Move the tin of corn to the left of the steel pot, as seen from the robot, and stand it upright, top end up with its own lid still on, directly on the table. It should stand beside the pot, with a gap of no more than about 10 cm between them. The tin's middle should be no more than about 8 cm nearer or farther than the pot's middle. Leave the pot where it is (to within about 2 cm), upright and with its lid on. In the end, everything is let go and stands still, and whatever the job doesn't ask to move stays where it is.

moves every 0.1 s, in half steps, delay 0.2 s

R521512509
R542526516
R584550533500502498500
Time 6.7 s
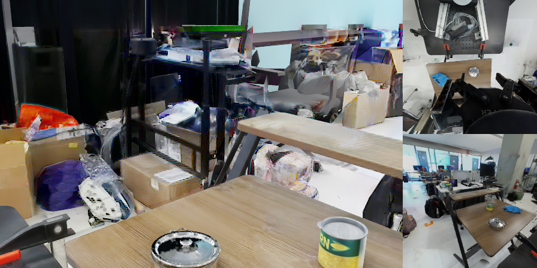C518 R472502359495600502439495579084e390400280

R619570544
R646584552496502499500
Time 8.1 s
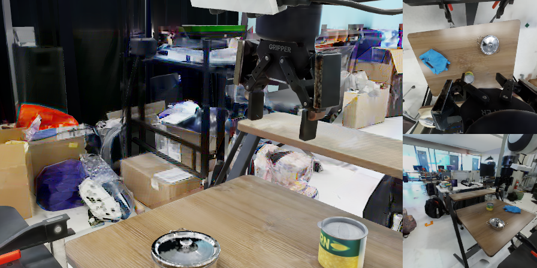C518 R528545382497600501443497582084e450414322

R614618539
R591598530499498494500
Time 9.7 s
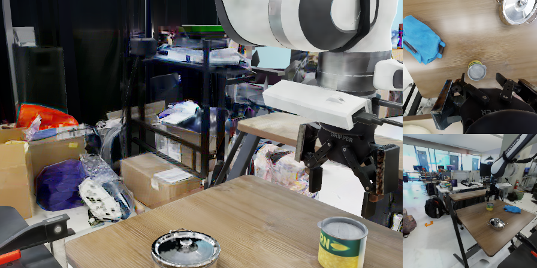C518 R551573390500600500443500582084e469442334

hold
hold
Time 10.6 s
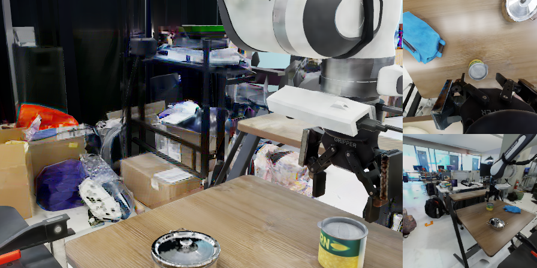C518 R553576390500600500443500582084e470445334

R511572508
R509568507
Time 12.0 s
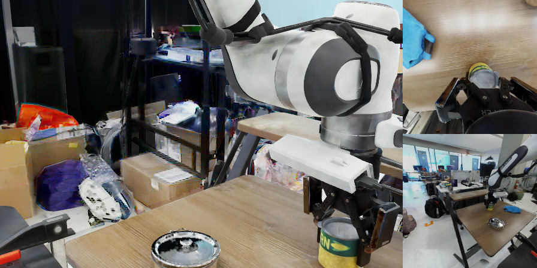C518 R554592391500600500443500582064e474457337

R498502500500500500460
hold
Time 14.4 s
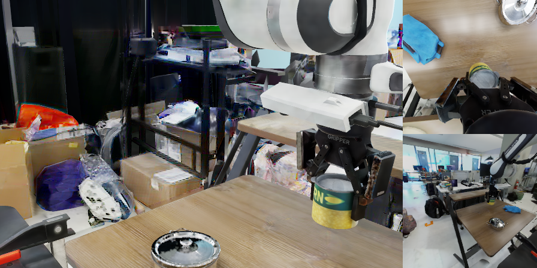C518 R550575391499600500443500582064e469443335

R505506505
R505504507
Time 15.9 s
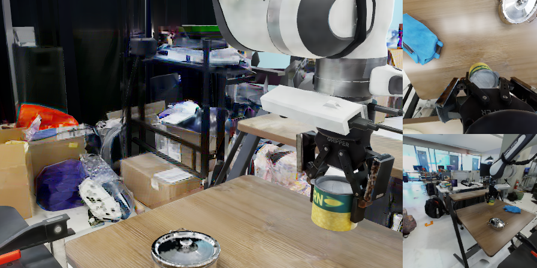C518 R550576392499600500443500582064e469444335

hold
R475498507500488500490
R450496512500476500490
R404492524500464500490
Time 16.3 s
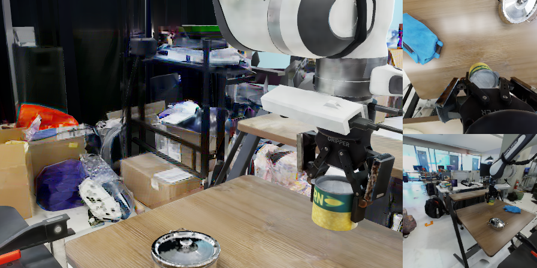C518 R550575392499600500443500582064e469444335

R363488526498456498490
R335480526496452497490
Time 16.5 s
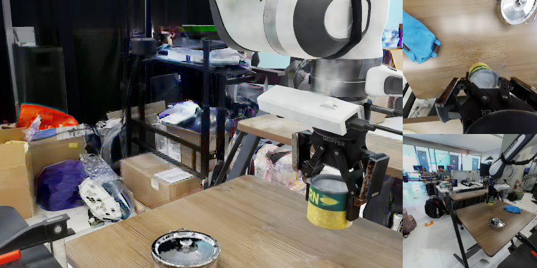C518 R548576394499600501439498579064e469443335

R319474522496450497490
R316472516496450497490
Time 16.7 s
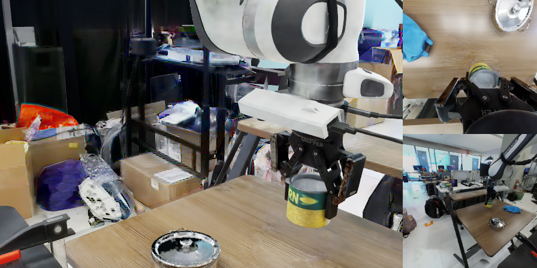C518 R540577398498600502432498573064e467441336

R319474510497450496490
R324478505495450495490
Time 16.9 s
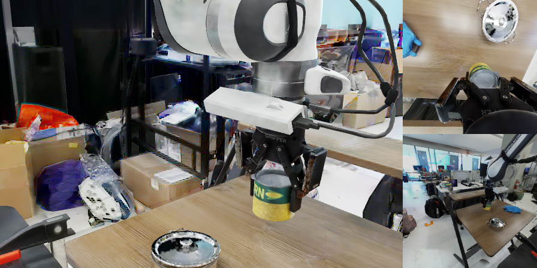C518 R527577403498600502425497566064e463437338

R326482505497450496490
R330496508497450496490
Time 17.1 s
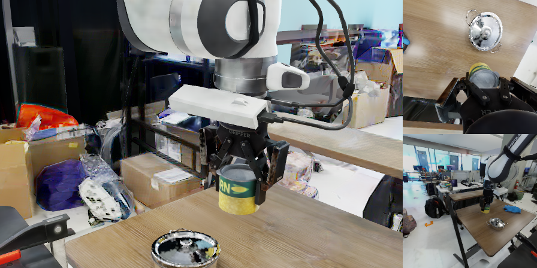C518 R514577407498600502418497557064e459433339

R335506508497450496490
R365528500497450496490
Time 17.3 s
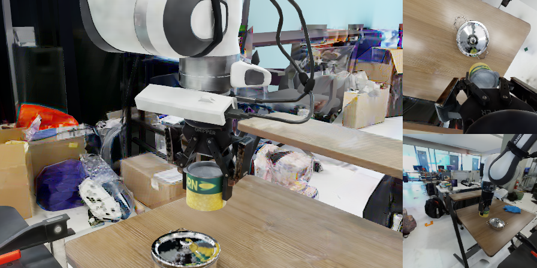C518 R501577410498600501412498548064e454430341

R392546496499450496490
R435554487499464496490
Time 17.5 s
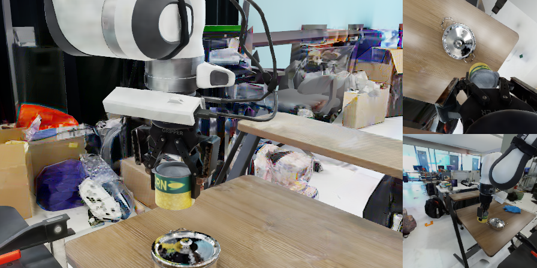C518 R489579413498600501407498537064e451429343

R466562485499476496490
R488558484498484498490
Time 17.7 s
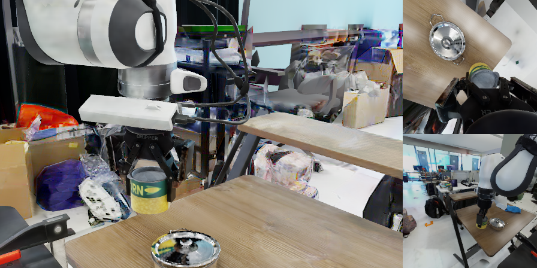C518 R480582414498600500404498528064e449430345

R500550486499488496490
R508536489499490496490
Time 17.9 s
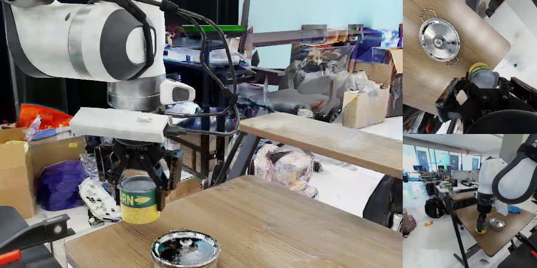C518 R477586413498600500403498524064e449432347

R511526493499490494490
R511516495499490494490
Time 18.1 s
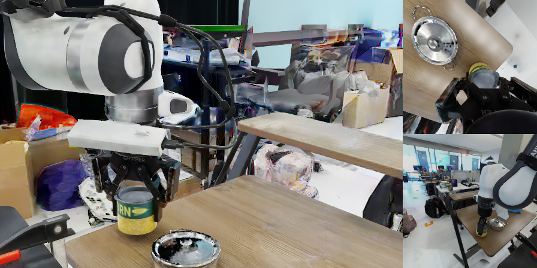C518 R476590413497600500403498523064e450434348

R509510495499490494490
R507508495499490496490
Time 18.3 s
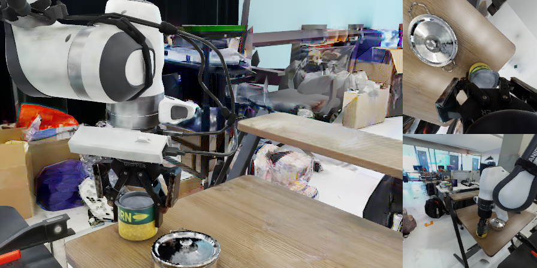C518 R476592412498600500403498523064e451436349

R507508493499490496490
R505508493499490496490
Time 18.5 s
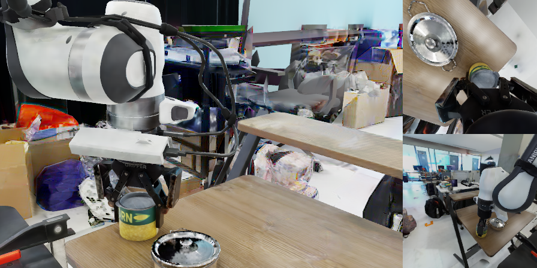C518 R476592413498600500403498523064e451436349

R505508493499492496490
R505508493499492496490
R505506493499492496490
R503506492498494498490
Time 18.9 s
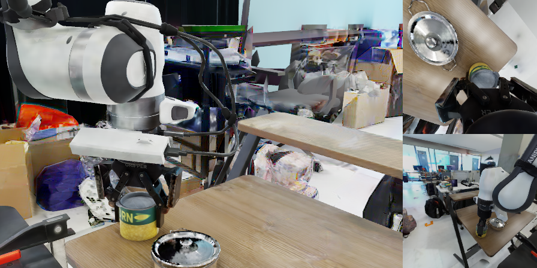C518 R477592413498600500402498522064e450436349

R503506492
R503506492498498498520
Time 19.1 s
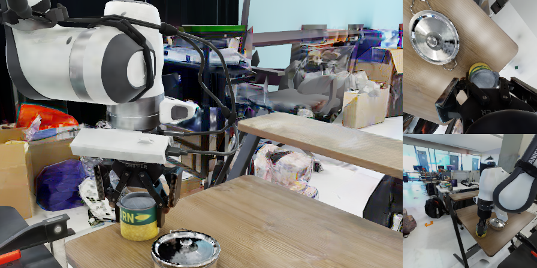C518 R477592413499600500402499521064e450436349

R503506492498498498520
R501506492498498498520
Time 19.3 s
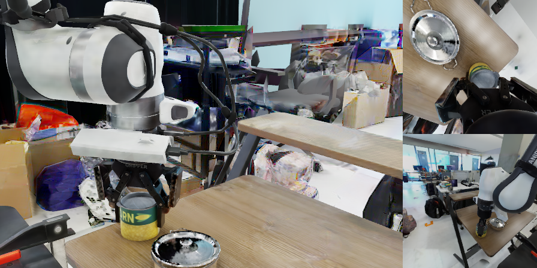C518 R477592413499600500402499520064e450436349

R501504494500498498514
R500498500500498500505
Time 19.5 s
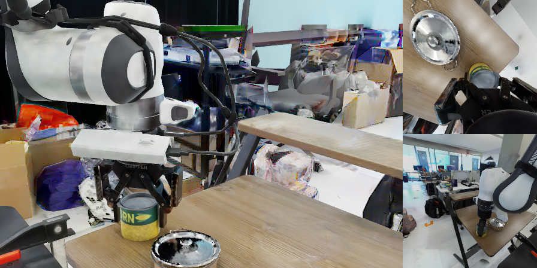C518 R477593412499600500402499520075e450436349

R500494502
R500492502
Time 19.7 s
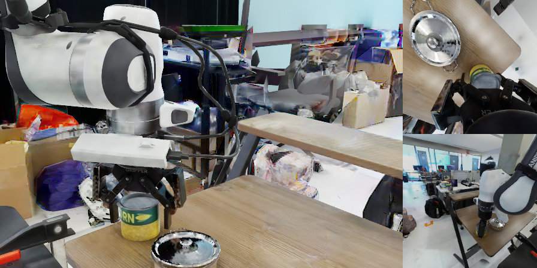C518 R477594412500600500402500519084e450437350

R500492502
R498494500
R498494500
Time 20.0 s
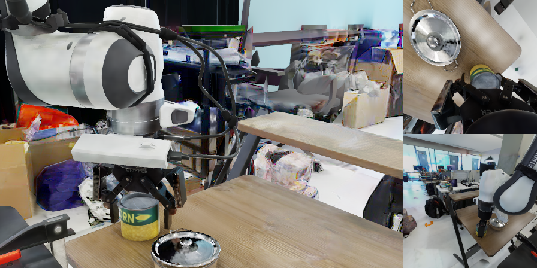C518 R477594412500600500402500519084e450437350

R496494497
R496494497
R496474497
R496454497
R495420495
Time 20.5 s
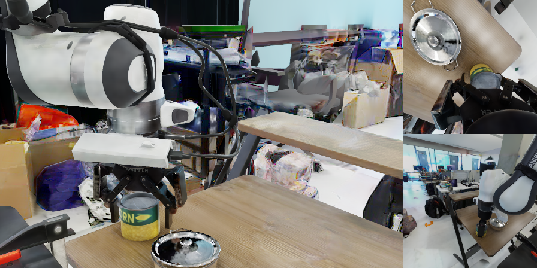C518 R478594412500600500402500519084e450437350

R493392489
R487368476
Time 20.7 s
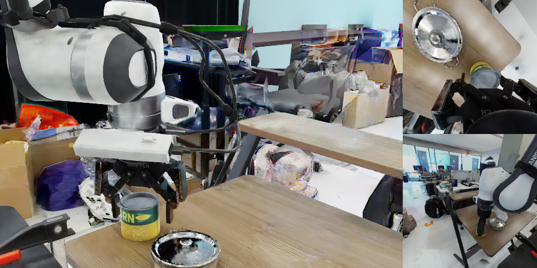C518 R478591414501600501402500519084e450435349

R481354463
R479390459
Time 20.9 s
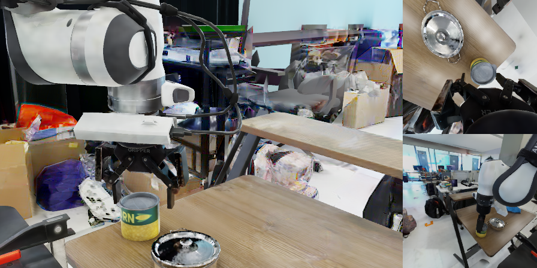C518 R479584415501600501402501518084e448431346

R477434461497504504500
R478474467497504506500
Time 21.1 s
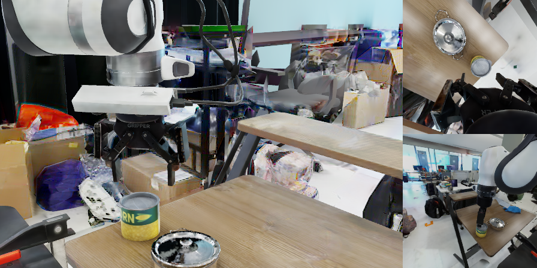C518 R479574415502600501402502518084e446424342

R479498475497504506500
R482506482497504508500
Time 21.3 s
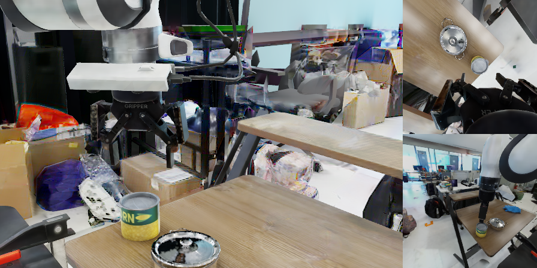C518 R478568413503600501402503518084e443420338

R486504486499504506500
R491500491499504506500
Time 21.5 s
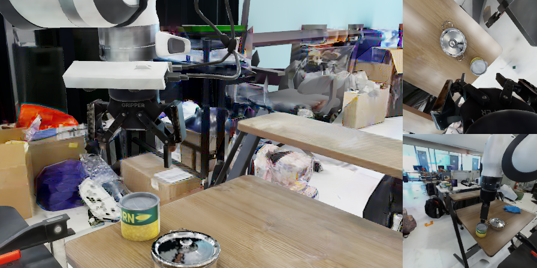C518 R478568412502600500402502518084e443419338

R495498495
R498496498
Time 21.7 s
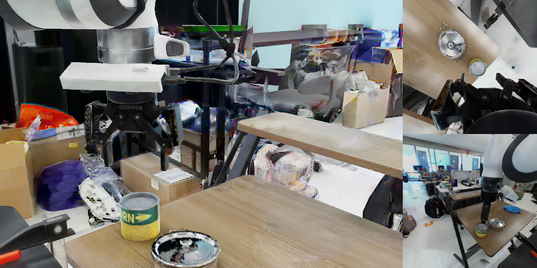C518 R476568411501600500402501519084e443419338

R500496500
hold
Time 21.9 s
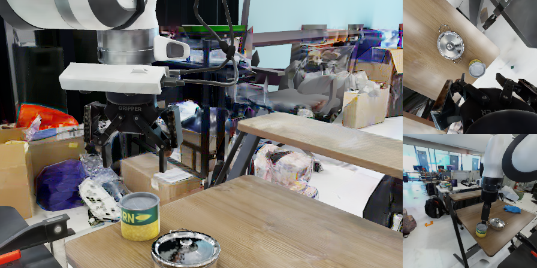C518 R476569410500600500402500520084e443419337

hold
hold
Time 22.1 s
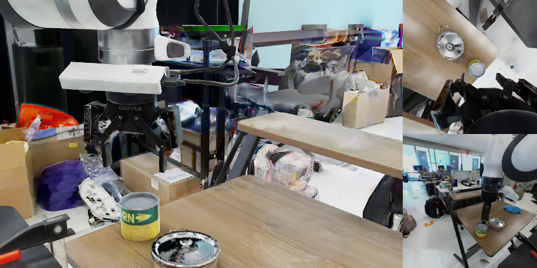C518 R476568410499600500402500520084e443419337

hold
hold
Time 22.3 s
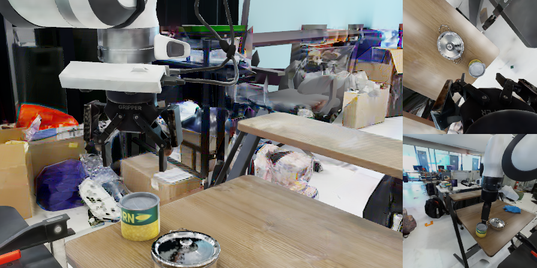C518 R476568410499600500402500520084e443419337

hold
hold
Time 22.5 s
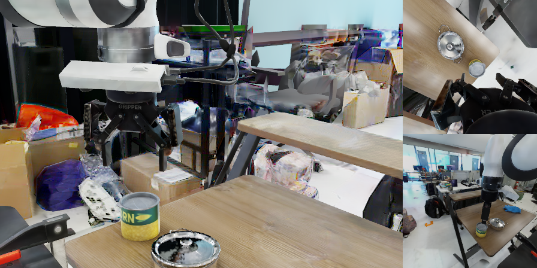C518 R476568410499600500402500520084e443419337

hold
hold
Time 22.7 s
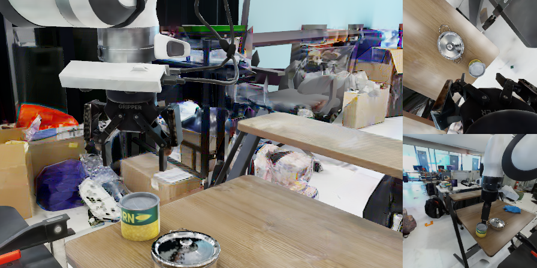C518 R476568410499600500402500520084e443419337

hold
hold
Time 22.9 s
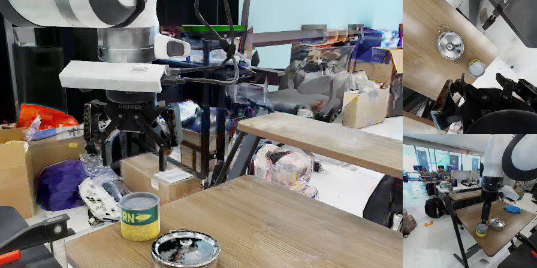C518 R476568410499600500402500520084e443419337

hold
hold
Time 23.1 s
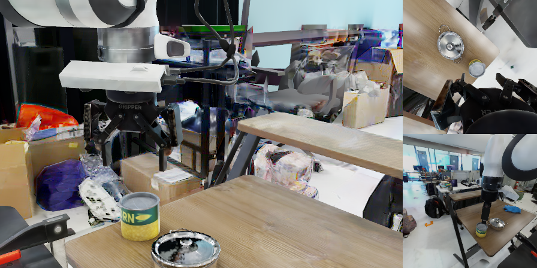C518 R476568410499600500402500520084e443419337

hold
hold
